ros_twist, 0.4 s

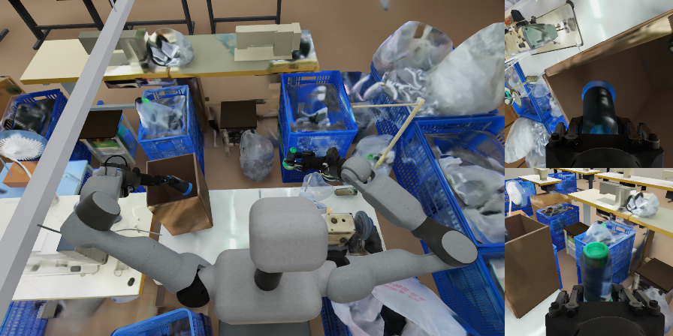R 498 -122 474, 53 68 -50, 79 -61 0, 40. L 449 387 385, 28 -63 -72, 26 77 -58, 50. Camera -141 22 1421, 53 1 -85, -2 -100 -3

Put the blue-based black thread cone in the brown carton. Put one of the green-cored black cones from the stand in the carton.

right_twist: {linear: {x: 0.000, y: 0.000, z: 0.000}, angular: {x: 0.00, y: 0.00, z: 0.00}}
right_gripper: {position: 0.000}
left_twist: {linear: {x: 0.048, y: -0.011, z: -0.127}, angular: {x: 0.38, y: -0.03, z: -0.31}}
left_gripper: {position: 0.008}
